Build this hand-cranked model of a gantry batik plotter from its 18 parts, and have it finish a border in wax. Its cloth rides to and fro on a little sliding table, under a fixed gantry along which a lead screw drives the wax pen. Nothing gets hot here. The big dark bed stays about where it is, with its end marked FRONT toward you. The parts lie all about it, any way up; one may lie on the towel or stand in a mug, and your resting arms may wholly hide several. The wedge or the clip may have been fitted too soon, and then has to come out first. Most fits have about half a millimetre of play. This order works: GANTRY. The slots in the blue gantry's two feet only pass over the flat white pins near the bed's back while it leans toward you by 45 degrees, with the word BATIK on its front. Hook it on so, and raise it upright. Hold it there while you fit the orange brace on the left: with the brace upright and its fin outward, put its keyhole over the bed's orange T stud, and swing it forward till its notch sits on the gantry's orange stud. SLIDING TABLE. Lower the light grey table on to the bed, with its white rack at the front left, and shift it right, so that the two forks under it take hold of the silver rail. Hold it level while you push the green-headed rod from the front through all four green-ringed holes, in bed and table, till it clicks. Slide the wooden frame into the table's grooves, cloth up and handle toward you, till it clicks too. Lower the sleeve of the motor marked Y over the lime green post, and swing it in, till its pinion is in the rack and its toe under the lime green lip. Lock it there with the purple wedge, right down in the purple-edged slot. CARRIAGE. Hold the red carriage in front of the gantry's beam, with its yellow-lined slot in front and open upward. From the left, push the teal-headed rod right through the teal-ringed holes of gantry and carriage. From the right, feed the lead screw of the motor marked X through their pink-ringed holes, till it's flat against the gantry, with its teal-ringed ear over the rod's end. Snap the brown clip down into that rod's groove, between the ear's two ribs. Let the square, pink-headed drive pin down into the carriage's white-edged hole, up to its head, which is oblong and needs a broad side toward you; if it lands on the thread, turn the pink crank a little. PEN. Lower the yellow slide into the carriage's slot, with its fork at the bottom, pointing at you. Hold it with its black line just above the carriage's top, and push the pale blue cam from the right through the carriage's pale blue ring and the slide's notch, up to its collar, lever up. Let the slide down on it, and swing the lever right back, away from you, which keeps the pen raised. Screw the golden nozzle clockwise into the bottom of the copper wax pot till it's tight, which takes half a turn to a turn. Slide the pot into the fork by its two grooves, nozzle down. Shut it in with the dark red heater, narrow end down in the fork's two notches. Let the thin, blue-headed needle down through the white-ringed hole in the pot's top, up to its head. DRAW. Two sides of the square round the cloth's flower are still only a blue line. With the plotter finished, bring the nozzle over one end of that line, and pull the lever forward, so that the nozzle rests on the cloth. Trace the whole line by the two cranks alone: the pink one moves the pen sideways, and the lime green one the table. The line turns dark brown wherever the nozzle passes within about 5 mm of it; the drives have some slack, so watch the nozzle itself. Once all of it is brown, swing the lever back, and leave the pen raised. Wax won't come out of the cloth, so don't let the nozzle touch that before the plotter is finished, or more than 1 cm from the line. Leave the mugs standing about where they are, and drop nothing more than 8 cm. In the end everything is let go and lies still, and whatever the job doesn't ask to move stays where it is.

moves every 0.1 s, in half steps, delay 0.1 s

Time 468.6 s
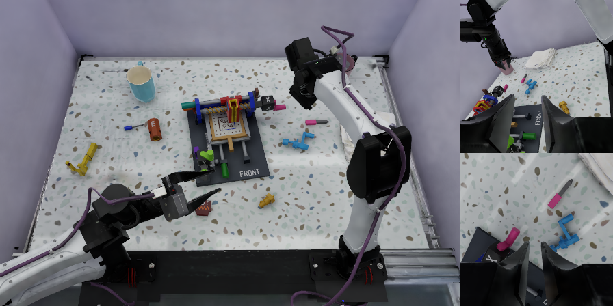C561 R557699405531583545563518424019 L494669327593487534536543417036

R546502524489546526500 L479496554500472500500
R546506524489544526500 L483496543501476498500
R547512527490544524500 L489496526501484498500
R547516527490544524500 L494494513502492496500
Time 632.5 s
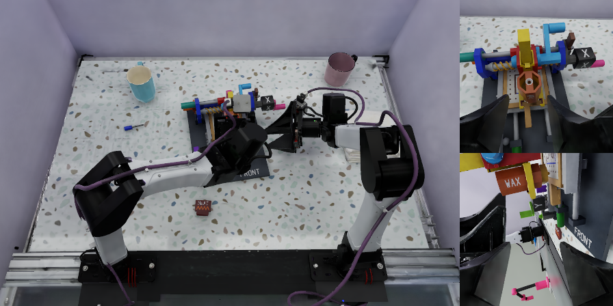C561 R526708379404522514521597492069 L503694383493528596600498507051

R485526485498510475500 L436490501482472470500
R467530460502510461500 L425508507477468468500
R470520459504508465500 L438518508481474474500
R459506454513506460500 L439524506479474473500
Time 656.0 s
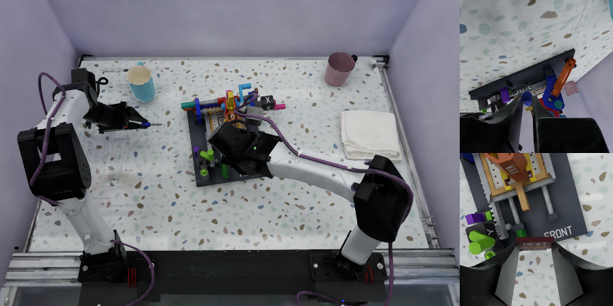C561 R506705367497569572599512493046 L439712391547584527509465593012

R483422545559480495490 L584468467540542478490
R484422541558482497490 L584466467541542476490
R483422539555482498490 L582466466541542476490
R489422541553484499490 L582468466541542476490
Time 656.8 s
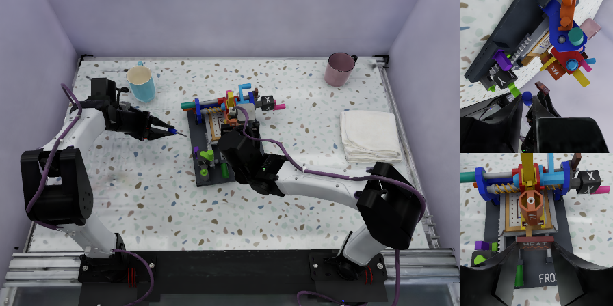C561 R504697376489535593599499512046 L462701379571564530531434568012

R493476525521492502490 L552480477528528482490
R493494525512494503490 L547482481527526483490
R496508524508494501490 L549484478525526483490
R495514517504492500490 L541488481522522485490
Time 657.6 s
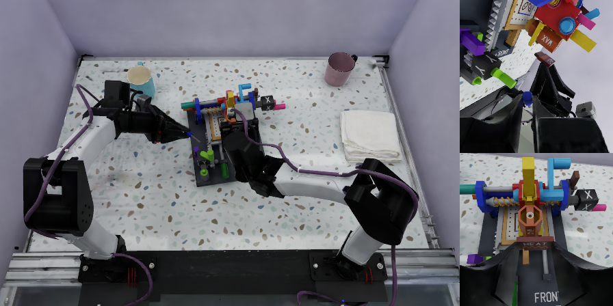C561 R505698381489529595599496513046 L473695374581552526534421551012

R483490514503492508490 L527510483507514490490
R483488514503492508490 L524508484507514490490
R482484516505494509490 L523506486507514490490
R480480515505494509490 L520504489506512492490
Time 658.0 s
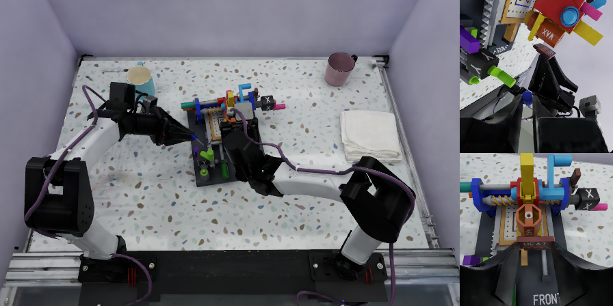C561 R505700382489529595599495513046 L476695373583551524535420549012

R481478514505492509490 L515506491505510493490
R482474512504492511490 L510508491503508493490
R482470512506492511490 L509508493503508493490
R480470511506492511490 L508508492502508494490
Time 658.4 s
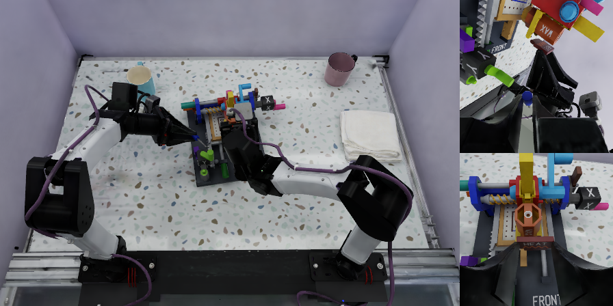C561 R505701382489530595599495513046 L477695372584550523535419548012

R481470509506492511490 L507508494502506494490
R483472508505494509490 L507508494502506494490
R489478506504496506490 L506510496
R492486503 L504506500
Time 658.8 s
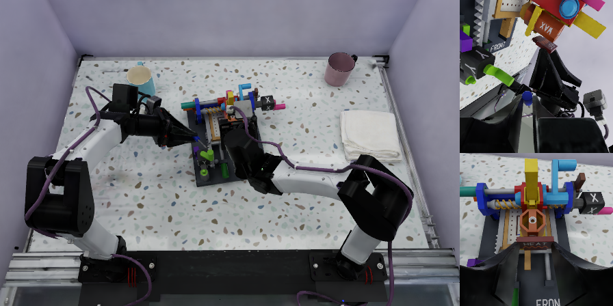C561 R503698384485528595599498516046 L478695371585547522534418545012

R497492501 L501506503
L499508502
L499508502
L499506502
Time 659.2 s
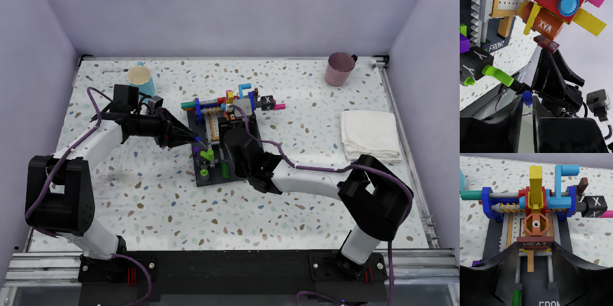C561 R502697384485527595599499516046 L478696371586547521534417545012

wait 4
R502500501
R500504504
R501506507499500502490
R501508507
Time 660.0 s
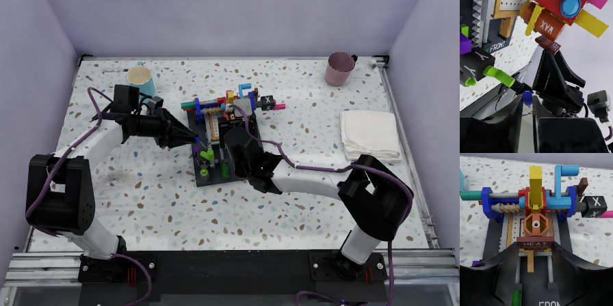C561 R502697384485527595599499516046 L478696371586547521534417545012

R500512509
R497516507
R496516505
R495518502
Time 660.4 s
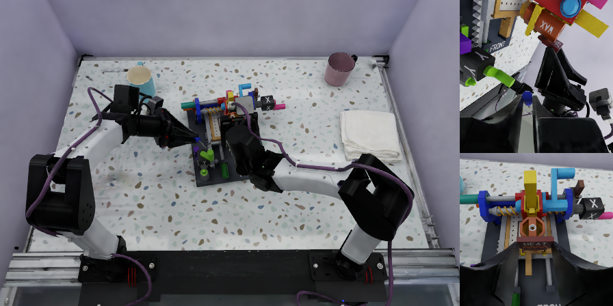C561 R503697385486526595599500515046 L478696371586547521534417545012

R494520499
R494520498
R496522498
R496520498
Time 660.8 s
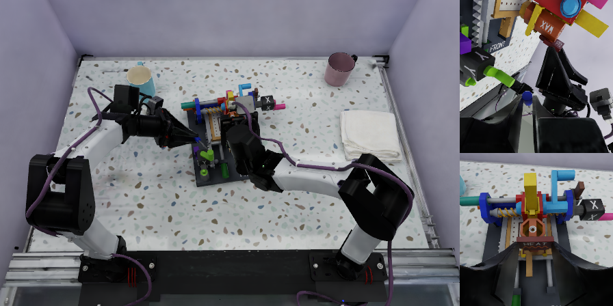C561 R503697385485526595599500515046 L478696371586547521534417545012

R496520498
R499516497
R501510498
R503506497
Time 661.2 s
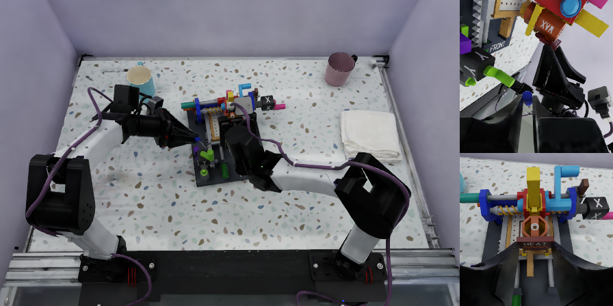C561 R502698386485527595599500516046 L478696371586547521534417545012

R503506497
R503506497
R503504497
R503504499
hold
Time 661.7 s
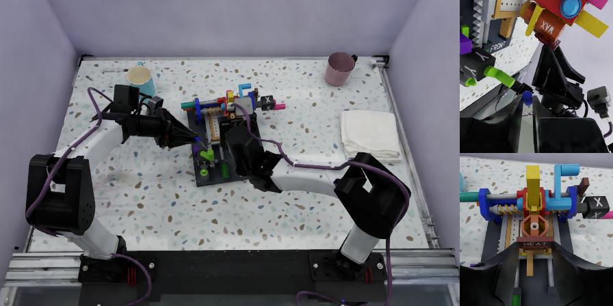C561 R502699385484527595599500516046 L478696371586547521534418545012

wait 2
R501504498
R500508500497500497490
R500510500
R498512499
R498514499
R497514501497500497490
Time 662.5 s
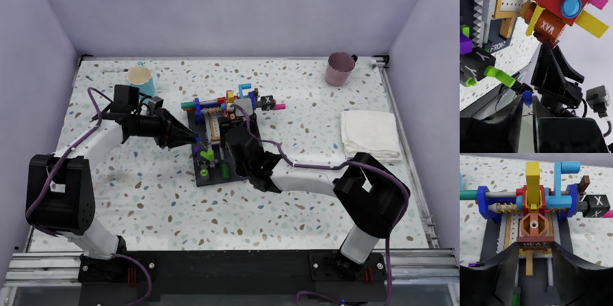C561 R503700385485528595599499516046 L478696371586547521534418545012

R497514501
R497514501497500497490
R498512499
R500512500
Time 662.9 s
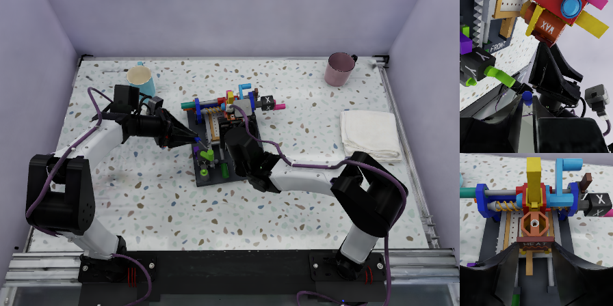C561 R502701386485528595599499516046 L478696371586547521534418545012

R500510500
R500510500
R500510500
R500510500
R500510500
R501508498
R501504498
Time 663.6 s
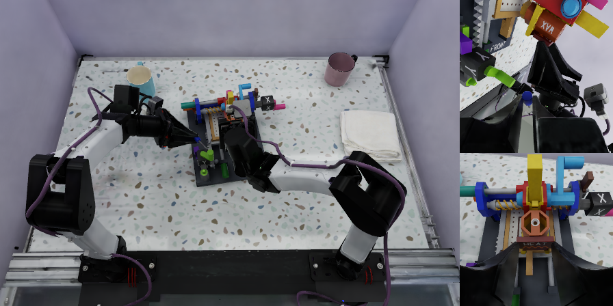C561 R502702386485528595599498516046 L478696371586547521534418545012

R501504498
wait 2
R501506498
R501508498
R502510501497500497490
R502512501
R502512501
R501510498
R501510498
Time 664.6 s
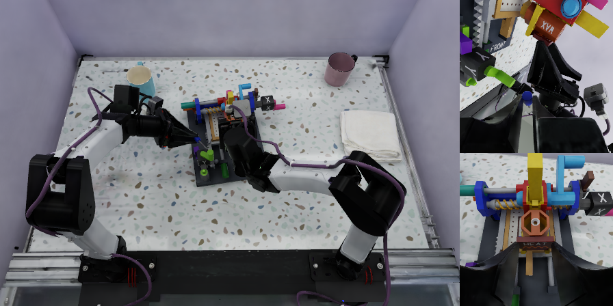C561 R502702386485529594599498516046 L478696371586547521534418545012

R501510498
R501510498
R501510498
R501510498
R501508498
R503508499
R503508499
R503506499
R501506498
R501506498
R501504498
R500504500
hold
R500502500498500499516
R500500500500500500516
R500498500500500500515
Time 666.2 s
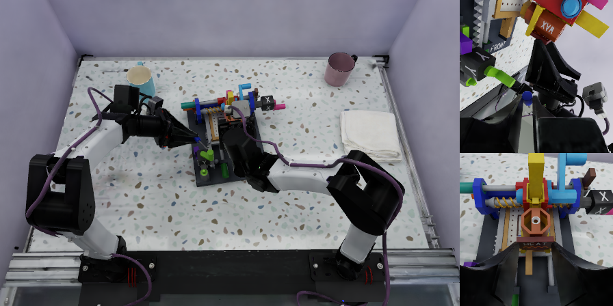C561 R503706385486533593598494517059 L478696371586547521534418545012

R494476504506500507500
R491458507510500513500
R491458507511500514500
R492458508511500514500
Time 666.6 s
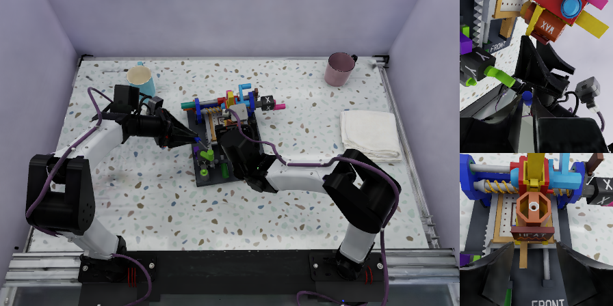C561 R503709385487535593598491517060 L478696371586547521534418545012

R495462507510502513500 L498504495503502503490
R502472505507504509500 L495510491506506507490
R509488474500502504500 L477504499516506513490
R514502443493500501500 L457496508529506519490
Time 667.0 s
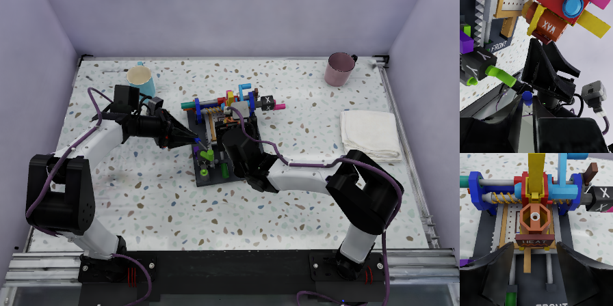C561 R503704385485531594599497516060 L477697370585549520537418544012

R519508432491500500500 L453490512533506519490
R533510420482494507500 L452484516541504522490
R550516421475492513500 L459480515546506524490
R551524437476492509500 L472478510541506522490
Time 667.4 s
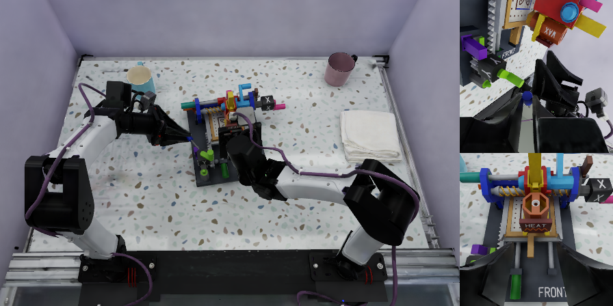C561 R507701374480534592598505520060 L471696373581553526545416531012

R549522443470490518500 L479470513547508523490
R548526449464488523500 L485470515550510526490
R554534451456486527500 L489470519555508528490
R550528454453484532500 L492468523561508531490
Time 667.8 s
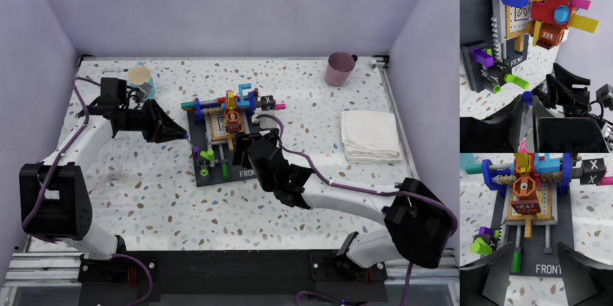C561 R514699369472539588595520522060 L469694375576555533553417517012

R533522460454480535500 L500464526564508532490
R521526461453474534500 L506464531566508533490
R511514470454472536500 L511466535566506533490
R503496477457472538500 L511466540567504531490
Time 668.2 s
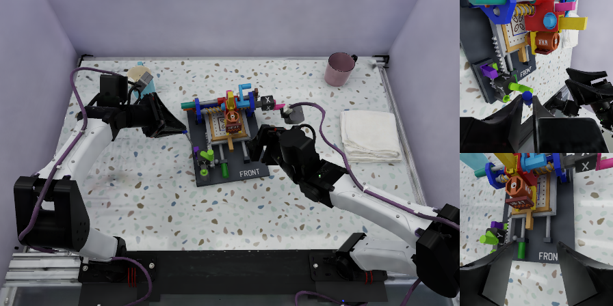C561 R520695368458544579588543523060 L470691377570556543564423495012

R499498482456472540500 L513464541567502531490
R493498486456472540500 L514464539567502531490
R492492492457472543500 L516466538567502531490
R492490494457472543500 L518464538569502532490
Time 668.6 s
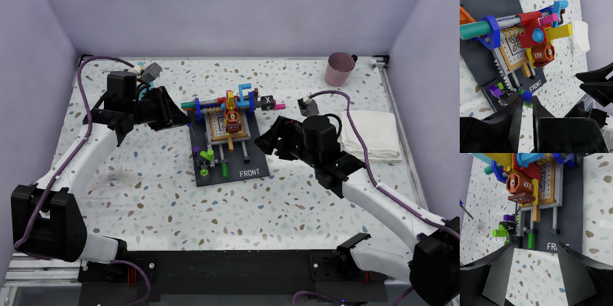C561 R524694369444547568576562519060 L474687381565552555573436474012

R490486502457472544500 L523462538569502532490
R491480507460474546500 L525458537569502532490
R487474516462474547500 L531464540566500533490
R486472522464474548500 L534470541564500532490
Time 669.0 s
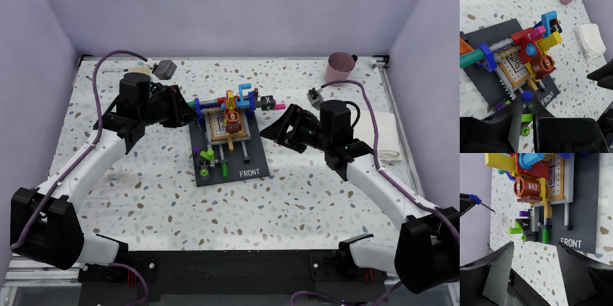C561 R526692373430545556560579511060 L480685384561546565579456457012

R480466535466474548500 L542468540564500532490
R476464544466476548500 L545464542565498531490
R471472553471478542500 L553456543562498527490
R466480557476478535500 L559446541558496521490
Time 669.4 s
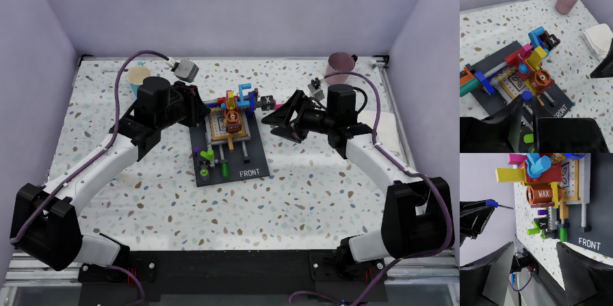C561 R525689381418537544542591500060 L489682386558537572581480445012

R466488557481482529500 L555440539555496515490
R477492538487486520500 L557442534548498510490
R488492517493490512500 L556444531543498506490
R495492502497492507500 L552454525536500503490
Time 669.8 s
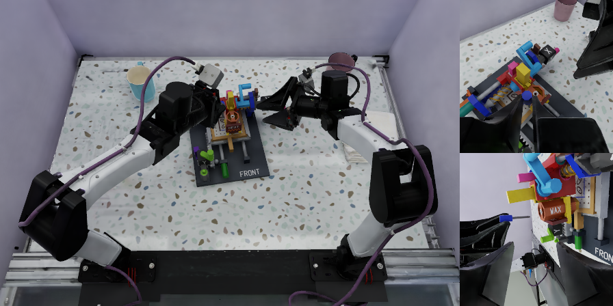C561 R521689388413532537532594495060 L499681389558530576580496440012

R497492501498494506500 L543460521530498500490
R497494501498494504500 L521470518524498500490
R499496502498494504500 L506474516519496497490
L499478513517496496490
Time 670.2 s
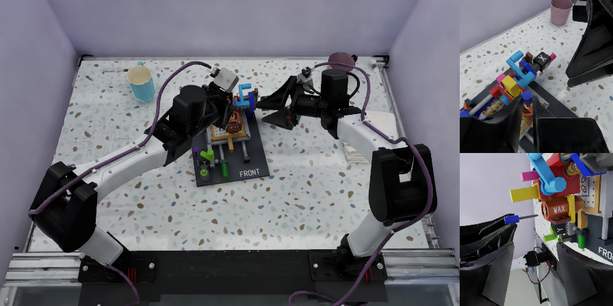C561 R521687388412530536531595496060 L504682389559527576579501439012

R500506500 L498486510512496497490
R499510497 L497496507512496498490
R499508497 L495506507509498500490
R499504497 L494512504506498501490
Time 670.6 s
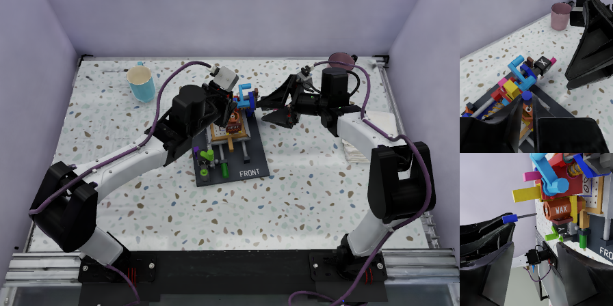C561 R521687389411529534530595496060 L504681390559525577579502439012

L494510504506498501490
R501504498 L496504505507498499490
L496498505509498500490
L496496505509498500490
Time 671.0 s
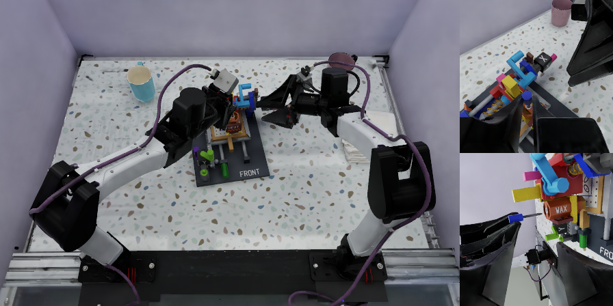C561 R521687389411529534530595496060 L504683389559526577579502439012

L497494507509498500490
L495494507509498500490
L495494507509498500490
L498494506507498499490
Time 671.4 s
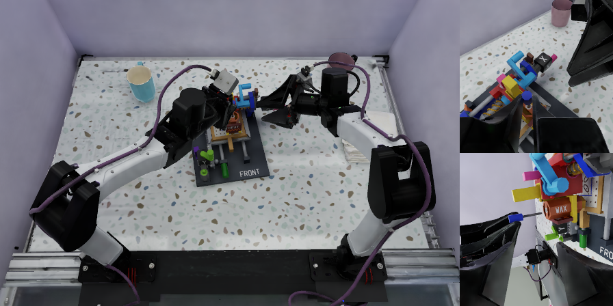C561 R521687389411530534530595495060 L504683389559525577579503439012

L498494504505498498490
L498492504
L498496504
hold
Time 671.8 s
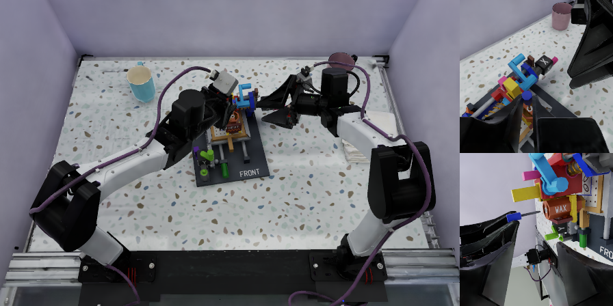C561 R521687389411530534530595495060 L504682390559523578579504439012

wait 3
L501506498
L501510498499502502490
L503514499
L503516499
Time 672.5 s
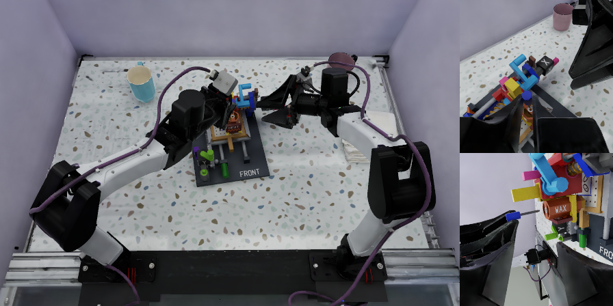C561 R521687389411530534530595495060 L503683390558523578580504440012

L503516499
L503516499
L503514499
L503514499
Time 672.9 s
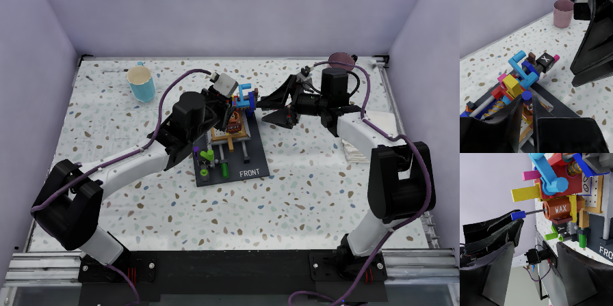C561 R521687389411530534530595495060 L503685390558523578580504440012

L503516499499502502490
L502518501
L503514499
L501514498
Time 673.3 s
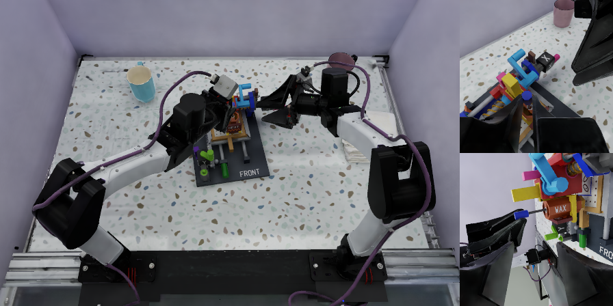C561 R521687389411530534530595495060 L503686390558523578579504439012

L501514498
L501514498
L501514498
L501514498
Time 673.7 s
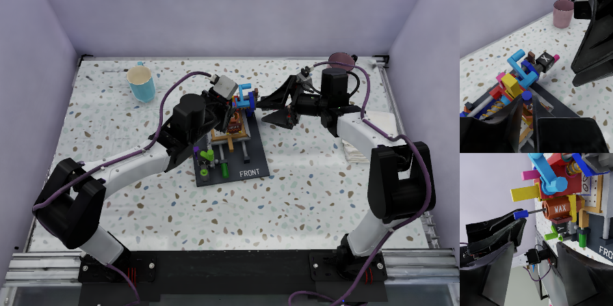C561 R521688388411530534530595495060 L504686390559523578579504439012

L501514498
L501508498
hold
L500492500
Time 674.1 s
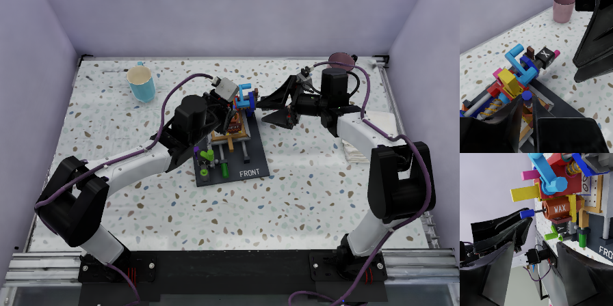C561 R521688388411530534530595495060 L504689390558525577579505439012

L498492499
L498492499
L501492498
L501492498
L501492498
L498492499
L498492499
L500494500
L502498501503502497490
L502502501
L501506503
L502510501
L501514503503502497490
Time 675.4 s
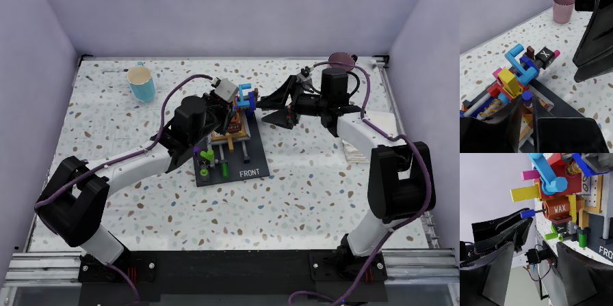C561 R521688388411530534530595495060 L504689390559524577579505439012

L501518503
L503520503
L502524505
L500528504
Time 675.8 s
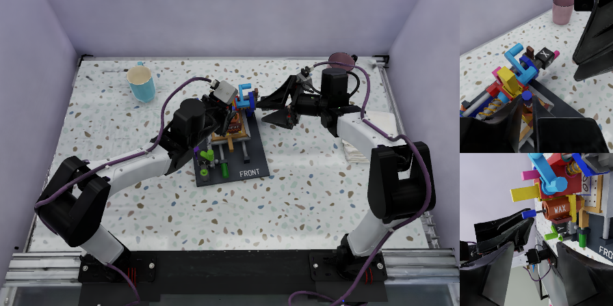C561 R521688388411530534530595495060 L503690390559522578579505439012

L500530504
L500530504
L502526505
L502524505
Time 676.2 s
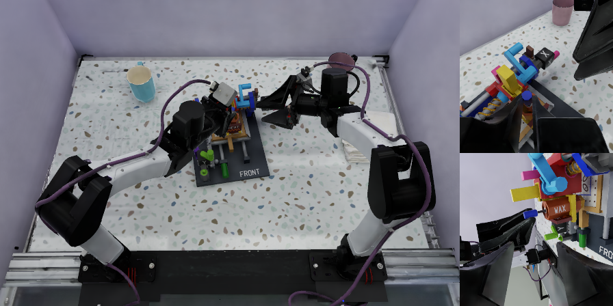C561 R521688388411530534530595495060 L503690390559521578579505439012

L502524505
L502524505
L500522504
L499510502
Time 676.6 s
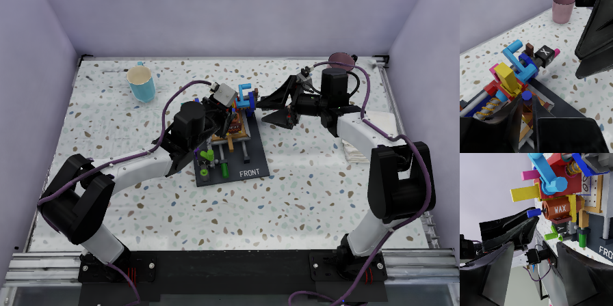C561 R521688388411530534530595495060 L504694390559523577579505438012

hold
L500494500
L500496500
hold
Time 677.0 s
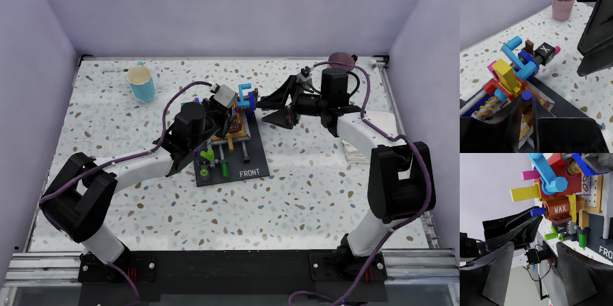C561 R521688388411530534530595495060 L504694390560523577578505438012

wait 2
L500498500501500498514
L500498500501500498512
L500498500500500500511
hold
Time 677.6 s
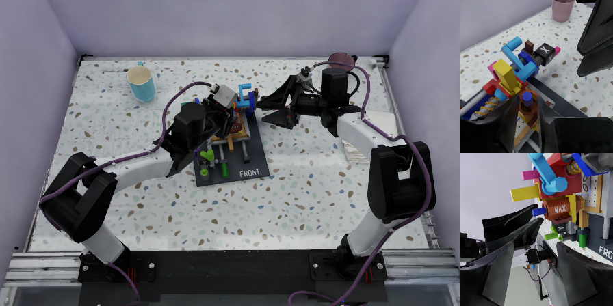C561 R521688388411530534530595495060 L504694390560522577578505438023

hold
hold
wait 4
R520518515485508500480 L477498483497494503513
R540536528471516501480 L454496465493488506513
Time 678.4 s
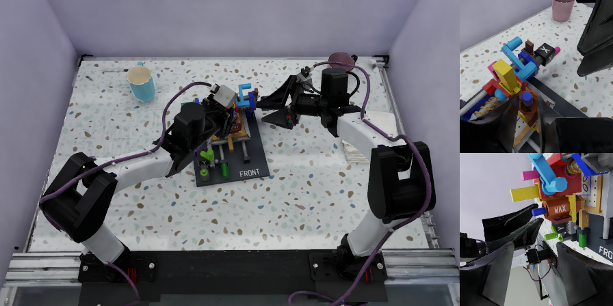C561 R521688388411530534530595495056 L503694390560523577578505438026

R539536526472514499485 L456494466494488504510
R541544531465516500500 L453480453496482500500
R538540532463516499500 L459474445497478497500
R535530535467516501500 L461488444493476497500
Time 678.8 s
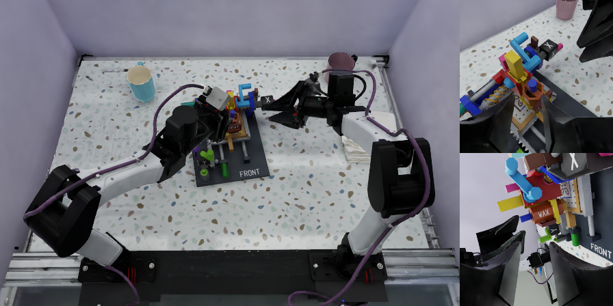C561 R528695392414536536530593479041 L497690384555523580582506443036

R543530543465520500500 L462494433493474495500
R543534541462520501500 L456504431492470494500
R539530536464518502500 L454522434490470498500
R544536539461520500500 L452530431491468496500
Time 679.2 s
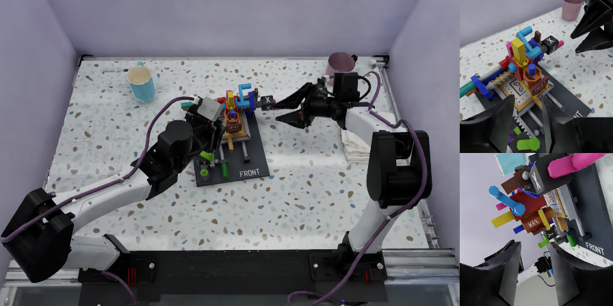C561 R535700397418542539528588462041 L492687373548523585586503450036

R549540539456522501500 L449532432493464495500
R539532535462518501500 L455536443493468495500
R546538535458520501500 L467536440496474489500
R548544534456522501500 L479536438499480487500
